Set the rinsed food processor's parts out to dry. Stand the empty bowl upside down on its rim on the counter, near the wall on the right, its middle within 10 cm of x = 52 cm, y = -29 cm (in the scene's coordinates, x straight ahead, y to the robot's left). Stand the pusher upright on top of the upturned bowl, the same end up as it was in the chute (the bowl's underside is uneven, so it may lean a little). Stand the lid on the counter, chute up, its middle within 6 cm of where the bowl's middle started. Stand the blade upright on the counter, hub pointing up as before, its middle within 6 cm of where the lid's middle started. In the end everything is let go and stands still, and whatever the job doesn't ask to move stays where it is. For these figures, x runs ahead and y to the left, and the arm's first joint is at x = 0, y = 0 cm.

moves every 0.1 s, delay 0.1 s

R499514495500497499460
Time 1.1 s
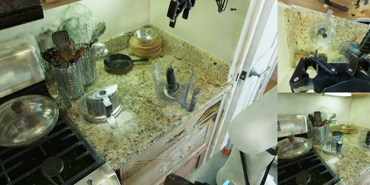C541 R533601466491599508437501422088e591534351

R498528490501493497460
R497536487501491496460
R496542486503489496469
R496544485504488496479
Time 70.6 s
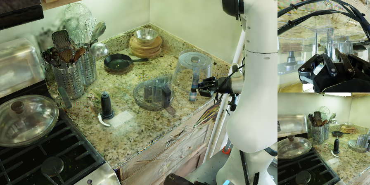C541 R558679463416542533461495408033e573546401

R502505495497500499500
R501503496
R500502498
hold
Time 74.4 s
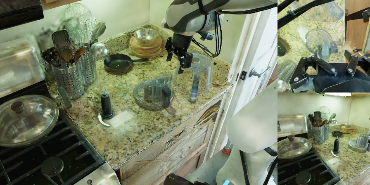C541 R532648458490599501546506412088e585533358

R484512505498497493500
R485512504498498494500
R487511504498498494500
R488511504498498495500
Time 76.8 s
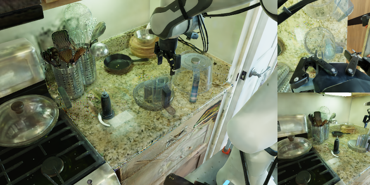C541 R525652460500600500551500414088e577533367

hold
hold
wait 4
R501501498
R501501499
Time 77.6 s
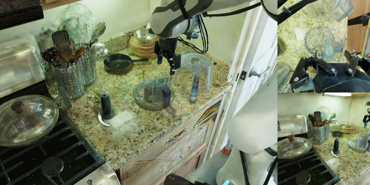C541 R525652460500600500551500414088e578533366

hold
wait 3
R500512502500501500500
R501525503500503500500
R501538505500503500500
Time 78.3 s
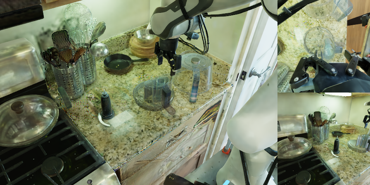C541 R525653459500600499551499414088e577534367

R500548508501504500500
R498541509501504500500
R497539509501503500500
R496534509502503500500
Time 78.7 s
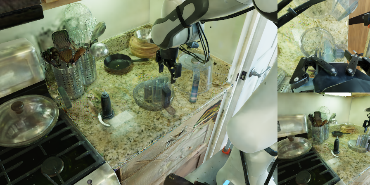C541 R526664459500600498550498413088e575534371

R496526509
R496523508
R496521507
R496517507
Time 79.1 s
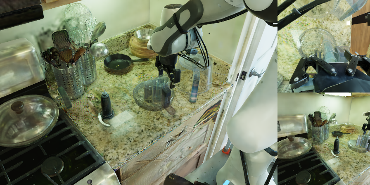C541 R526670459500600499550499413088e572535375

R496515507
R496511507501502500460
R496508507501502500460
R496507507502502500460
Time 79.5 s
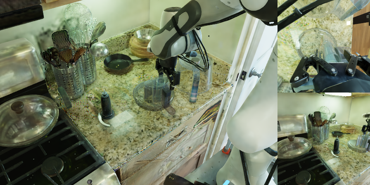C541 R526672460500600499550499413075e571536377

R496506506501502500460
R497507505501502500460
R497507505501502500460
R497507505501502500460
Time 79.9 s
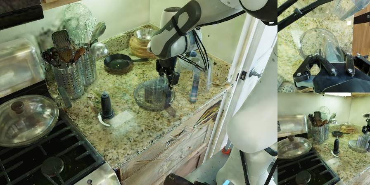C541 R526672460500600499550499413065e571536377

R497507505
R497507505
R497507504
R498507504
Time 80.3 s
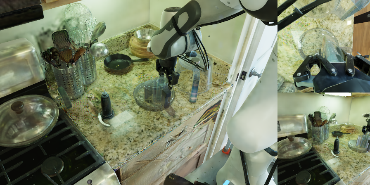C541 R526672460500600500548500412065e571536377

R498506504
R498506504
R498504504
R498503504
R498495504
R498487504
R498487504
R498487504
R498487504
R498487504
R498487504
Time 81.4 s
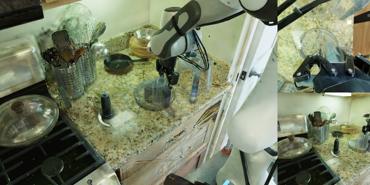C541 R526672461500600500548500412065e571536377

R498488502
R499490500
R501493498
R502495497
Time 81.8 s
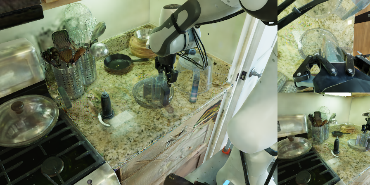C541 R525669462500600500548500412065e571536377

R503497497
R502498498
R502500498
R502501498
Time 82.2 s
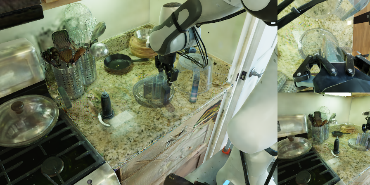C541 R525668462500600500548500412065e572535376

R512502497500493500490
R522502497500485500490
R530501498500479500490
R533500499500477501490
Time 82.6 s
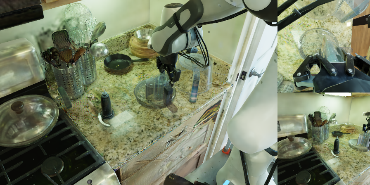C541 R529669461501600499556499417065e573535375

R526499500501482501490
R523500500501483501490
R520501500501484501490
R518502501501484502490
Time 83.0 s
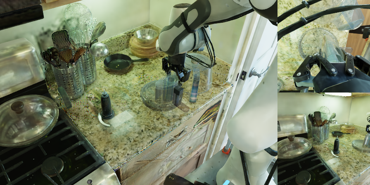C541 R537669460501600499569498427065e575535373

R515503502501487502490
R510505503502491502490
R504507504502494502490
R500509505502496502490
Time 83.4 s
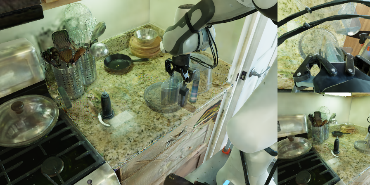C541 R540670459501600498575498434065e577534372

R498509506502497502490
R498510507502497502490
R498512507502497502490
R498512507502498501523
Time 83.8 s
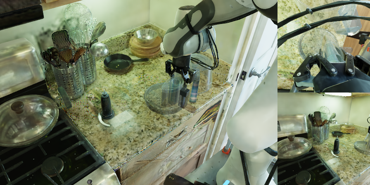C541 R540671459501600498575498434065e576534372

R498511507502498501523
R497509508502498501523
R498508507501498501516
R498509505501498501507
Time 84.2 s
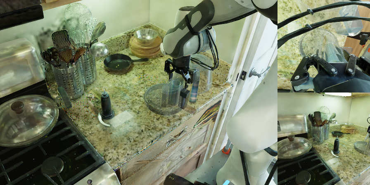C541 R540671460501600499575499434088e576534373

R499510504
R499511503
R500511502
R500510501
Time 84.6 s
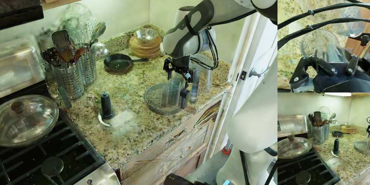C541 R539672461500600501577500436088e576535374

R500506500
R500502500
hold
R499497500
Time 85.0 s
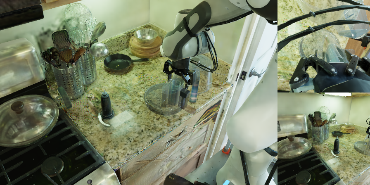C541 R540674460500600500577500436088e575535375

R499497500
R500497500
R500497500
R500497500
R500498500
R500498500
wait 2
R501487499
R501475499
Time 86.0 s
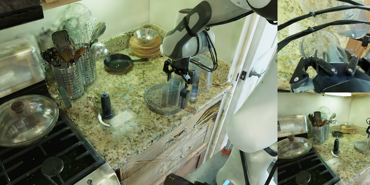C541 R539673461500600501577501436088e575535374

R501465498
R502458497
R503468496
R504480496
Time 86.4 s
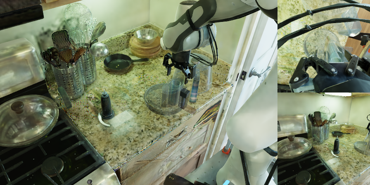C541 R538663462498600501577502436088e578534370

R505492496
R506500496498500497500
R506503497498500497500
R506503497498500497500
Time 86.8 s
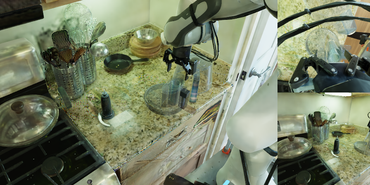C541 R538661461498600501577503436088e580533367

R505502499
R503501500
hold
hold
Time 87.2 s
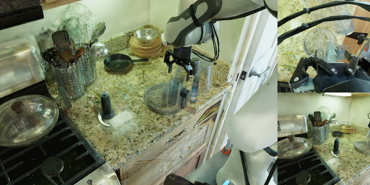C541 R540661460500600500577500436088e580533367

hold
hold
hold
hold
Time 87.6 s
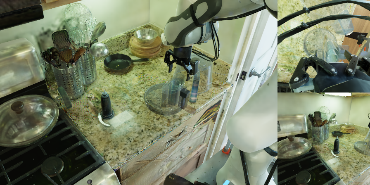C541 R540661460500600500577500436088e580533367

hold
hold
hold
hold
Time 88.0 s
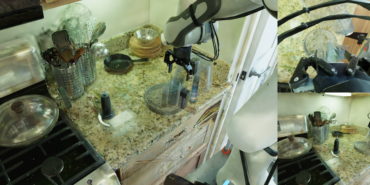C541 R540661461500600500577500436088e579533367

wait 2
R501507497500502500500
R502514494500505500500
R502517494500504500500
R502519495
R500515498
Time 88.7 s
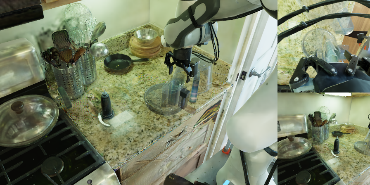C541 R540664459501600498574498433088e579534369

R499511499503501501500
R499507500503501502500
R499505500503500502500
R499504500503500502500
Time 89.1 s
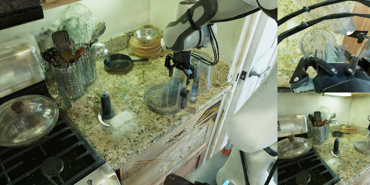C541 R540666459502600498574497433088e578534370

R499504500503500502500
R499504499502500502460
R499502498501500501460
R499500498500500501460
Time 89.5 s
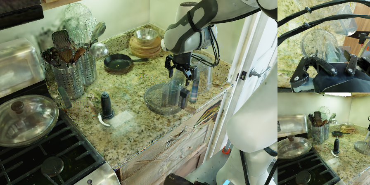C541 R540667459501600500574499433075e578534370

R499499499500500501460
R499498500500500501460
R499498500500500501460
R499498500500500501460
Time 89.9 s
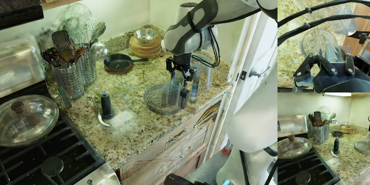C541 R540667459501600500574499433064e578534370

R499498500500500501460
R499498499
R499498499
R499498499
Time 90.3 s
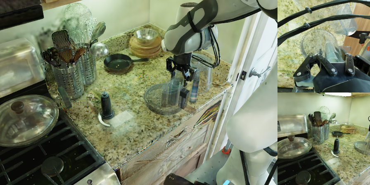C541 R540667459500600500574500432064e578534370

R499498500
R499498500
R499497500
R500496500
R500495500
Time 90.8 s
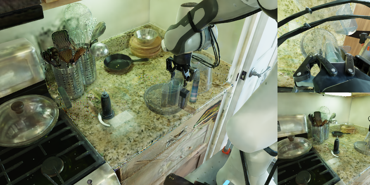C541 R540667459500600500574500433064e578534369

R501487499
R502479499
R503465498
R504453497
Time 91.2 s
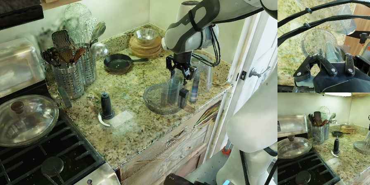C541 R540664459499600501574502433064e580533366

R505438497
R505429498
R506430499
R506434500499500497490
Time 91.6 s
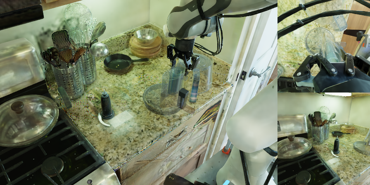C541 R539646458496600501574503433064e585533358

R507456501499501496490
R507476502499501495490
R507491502498501494490
R507499502498501494490
